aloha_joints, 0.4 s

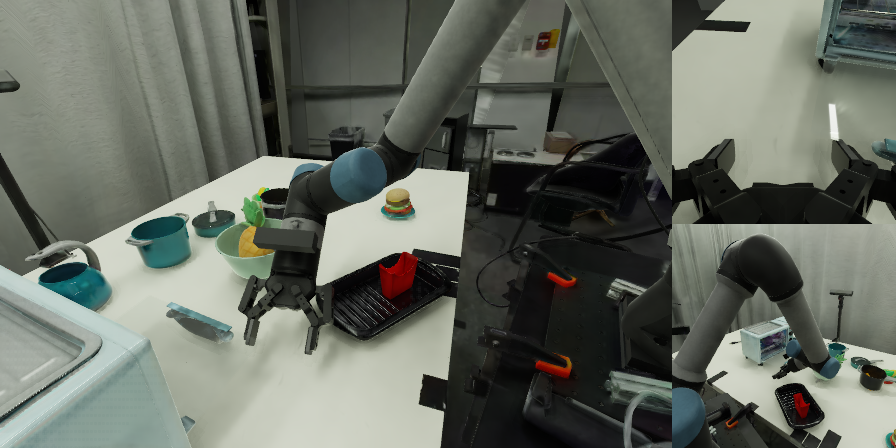R joints -184 -53 113 -119 -46 -131, 470 270 39, -31 72 -62, 92 40 0, 85. Camera 187 495 421, 53 -71 -46, -81 -59 -4
[-3.219, -0.925, 1.968, -2.074, -0.806, -2.279, 1.00]

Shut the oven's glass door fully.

[-3.195, -1.029, 1.962, -1.980, -0.794, -2.252, 1.00]
